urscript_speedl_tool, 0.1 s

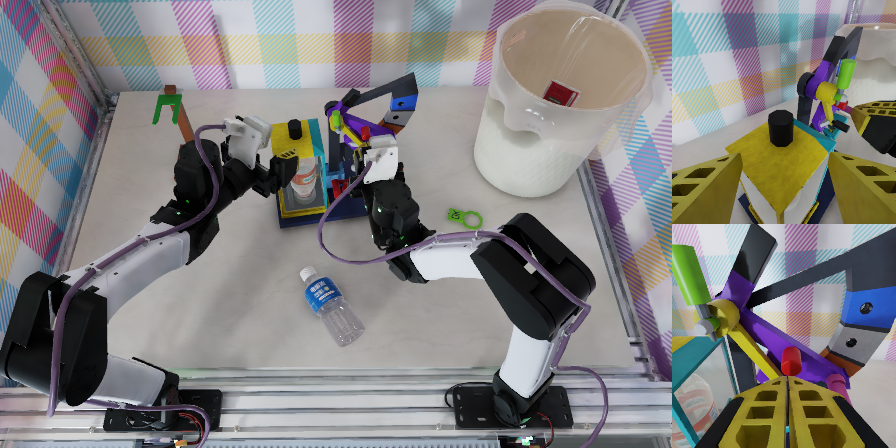R 48 740 589, -18 -1 98, 98 1 18, 0. L -110 701 568, 58 18 79, 80 0 -59, 62. Camera 948, -1 87 50, 100 1 0

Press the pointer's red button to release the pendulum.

speedl(in_tool([0.000, 0.000, 0.000, 0.00, 0.00, 0.00]), a=5) # right
rq_move(255) # right
speedl(in_tool([0.000, 0.000, 0.000, 0.00, 0.00, 0.00]), a=5) # left
rq_move(81) # left
